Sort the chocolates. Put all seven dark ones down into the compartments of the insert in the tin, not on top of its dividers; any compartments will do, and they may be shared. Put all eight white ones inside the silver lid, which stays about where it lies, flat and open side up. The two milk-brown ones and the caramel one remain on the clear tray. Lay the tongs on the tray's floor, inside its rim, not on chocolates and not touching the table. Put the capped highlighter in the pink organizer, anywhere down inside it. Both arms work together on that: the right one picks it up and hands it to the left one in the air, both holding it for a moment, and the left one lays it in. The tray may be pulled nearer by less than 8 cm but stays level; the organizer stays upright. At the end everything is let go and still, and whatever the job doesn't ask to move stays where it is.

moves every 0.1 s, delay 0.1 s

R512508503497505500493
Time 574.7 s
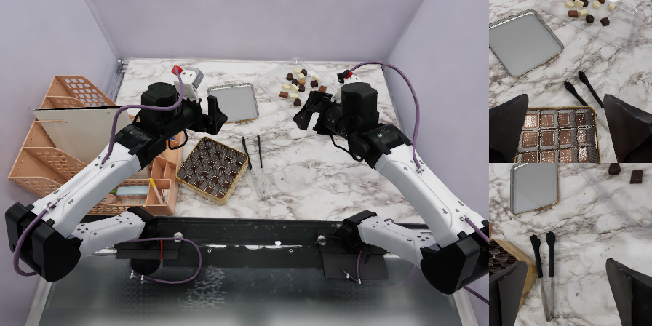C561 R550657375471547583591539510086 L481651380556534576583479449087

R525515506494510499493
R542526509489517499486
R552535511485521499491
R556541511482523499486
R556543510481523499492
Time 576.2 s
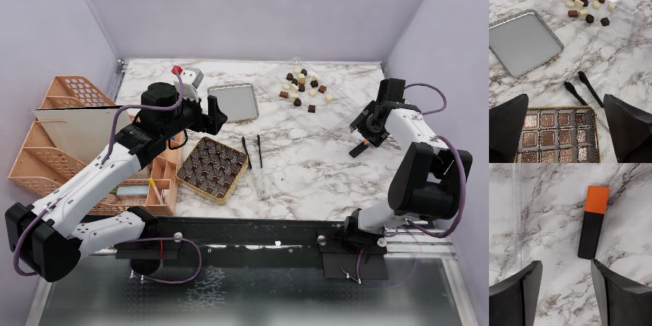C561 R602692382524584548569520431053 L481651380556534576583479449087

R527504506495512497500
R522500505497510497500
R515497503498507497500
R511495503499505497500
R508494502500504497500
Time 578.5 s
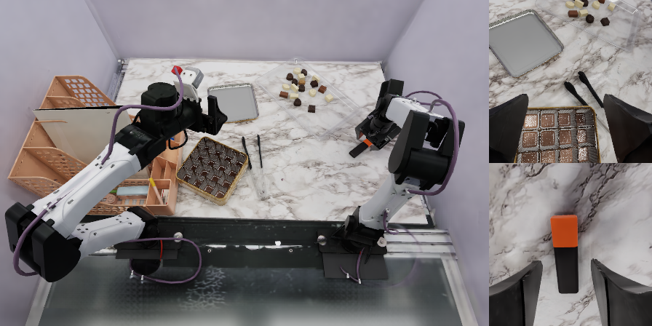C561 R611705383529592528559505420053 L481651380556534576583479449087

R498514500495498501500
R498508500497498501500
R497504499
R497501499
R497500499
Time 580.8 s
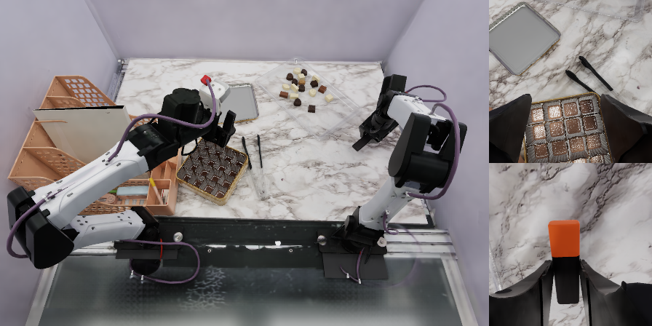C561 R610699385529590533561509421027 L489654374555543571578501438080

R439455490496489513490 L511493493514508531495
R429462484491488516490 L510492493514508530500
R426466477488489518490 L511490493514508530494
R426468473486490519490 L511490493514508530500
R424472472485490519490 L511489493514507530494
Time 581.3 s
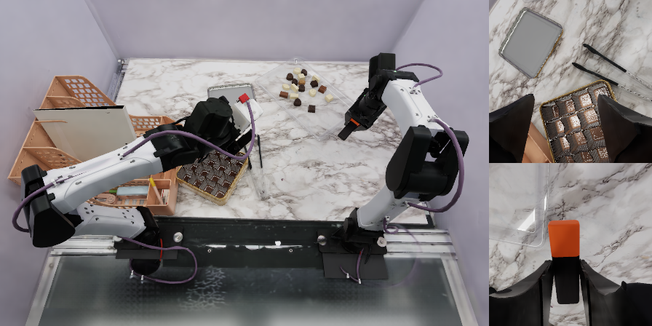C561 R588680385511593536573517434027 L497656367548553570560538429072

R423477472484490520490 L511490493514507530500
R421485472482489520490 L511490493513507530495
R421489473481489520490 L511490493513508530500
R420492474481489520490 L510490493513508530494
R420492475482490520490 L510490492514508530500
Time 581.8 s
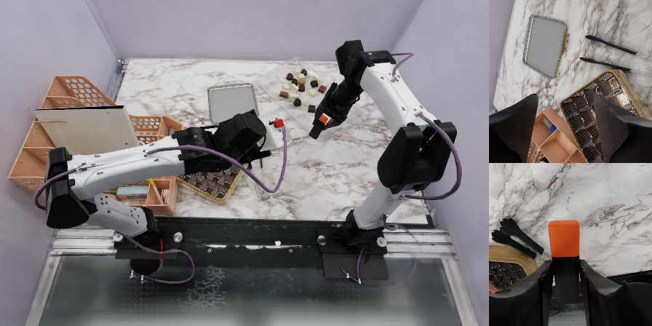C561 R558672379485597521581524446027 L505657362539559571532564430065

R424494477483490519490 L511490491514508530494
R428494479484491518490 L512489491514508530500
R443494484486494516490 L512489491513508530494
R455494487488496513490 L511489492513509531500
R469494490491499510490 L511489491513509531494
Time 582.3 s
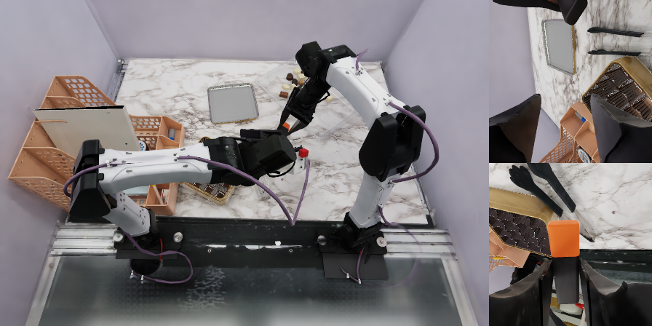C561 R532671373465594501584532456028 L512658357528561574499578437057

R477494493493500508490 L510489491514509531500
R485495495495501506490 L511489490514509531495
R491496498496502504490 L511488491514509531500
R494497500496502503490 L511490497513508530495
R496498500497502502490 L511493502513508528500
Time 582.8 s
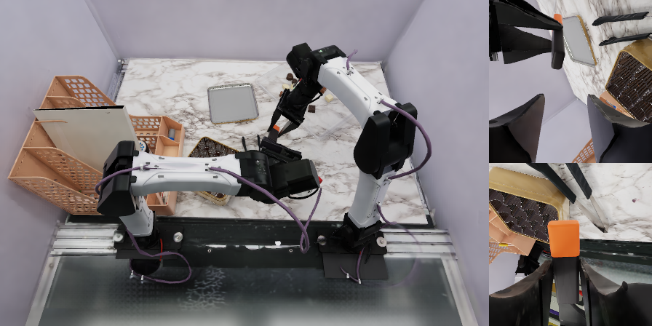C561 R525670371459591496583535457028 L519659352519559579464579450050

R496498500497502502490 L506498514510505521500
R497498499497502502490 L503501521508503514500
R497498499497502502490 L502501526506502508500
R498499499 L502503529506500504500
L501508530505500504500
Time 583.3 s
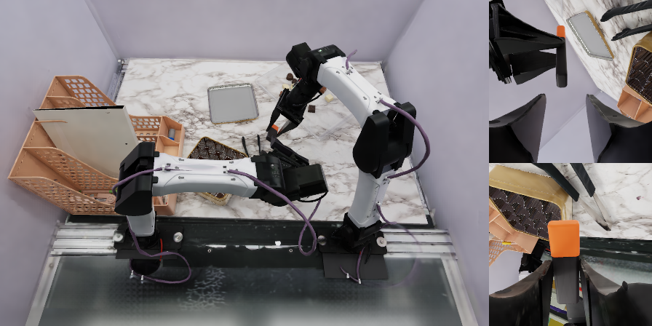C561 R524670371457590495582536455028 L522661356513556581447574458047

L503510527504500503500
L505510522503501503500
L505509519502501502500
L504507511502501502500
L503505506
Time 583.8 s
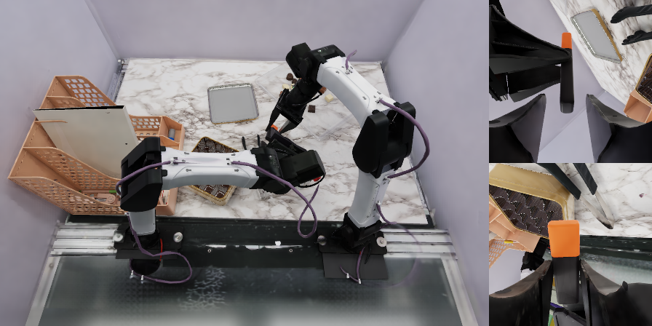C561 R524669371457590494581536454028 L522664365512554583447574460047

L502504503
L501503502500501503500
L500504502500501503500
L500504502500501503500
L500504501500501503500
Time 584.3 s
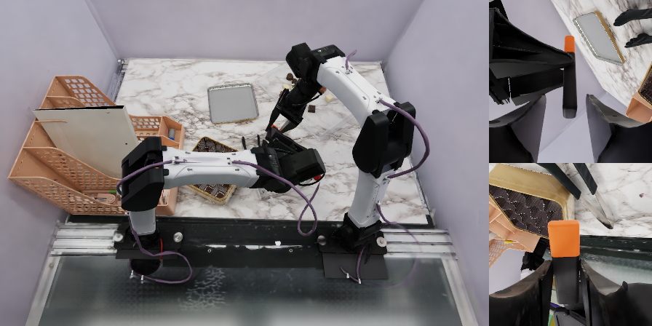C561 R524669371457590494581536454028 L523665366513553584447575461047

L499503501
hold
hold
hold
hold
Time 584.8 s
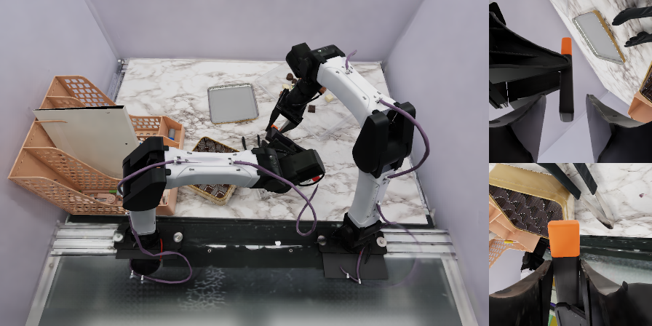C561 R524669371457590494581536454028 L523666366512553584444573461047

hold
L500499500500500499460
L500499500500500499460
L500499500500500500466
L500499500500500500488
L500499500500500500488
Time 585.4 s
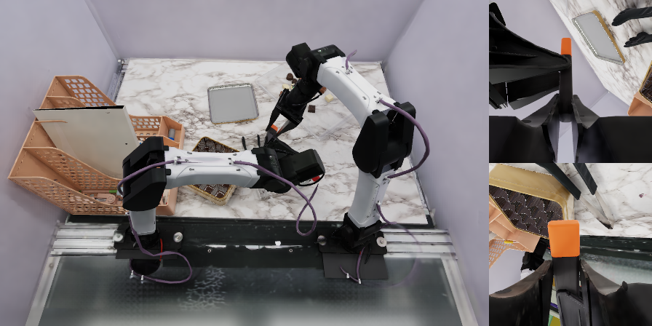C561 R524669371457590494581536454028 L523666366512553584444573461014

L500499500500500500488
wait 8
R500500500500500499525
R500500500500500500525
R500500500500500500524
hold
hold
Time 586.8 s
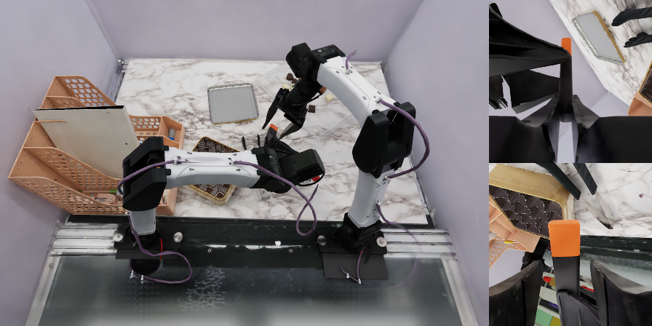C561 R524669371457590494581536454051 L523666366512554584444573461014

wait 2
R508485502
R516471504
R522470515504498498500 L498490486
R527479525507496495500 L496482472
R528507539511491490500 L484478468498497499490
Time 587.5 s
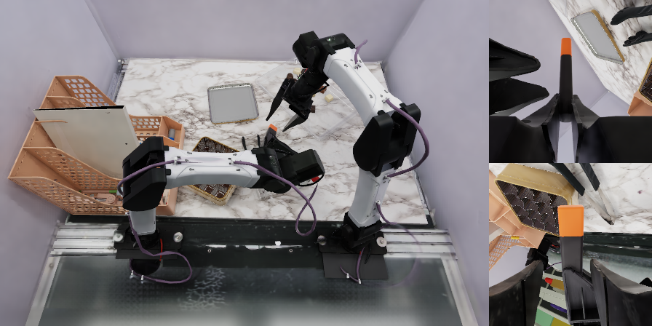C561 R527661374456590498580539454051 L522666365511554583443572460014

R528529551514488485500 L472473469496493497490
R529542562519485483495 L448478490493485496490
R530545569523484482495 L429483508491478496490
R530542576527483482495 L418491520488475496490
R530538583530483482500 L412499525485473497490
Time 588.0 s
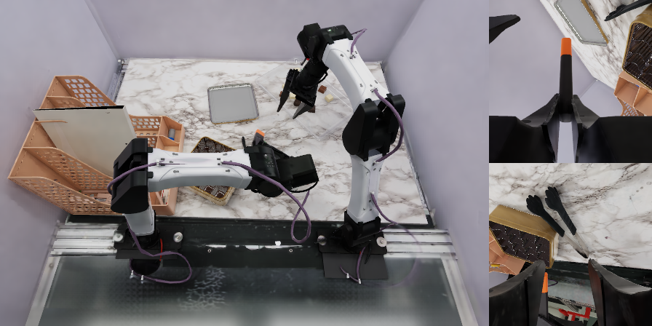C561 R537672392470595507590531469047 L510661361502561580447568449014

R529536587532483482500 L413507522483474498490
R529537588532483482500 L415513518482476499490
R528535587531484482500 L420515516482478499490
R527532587531484483500 L425515514483479499490
R523523577528487486500 L431513513483481499490
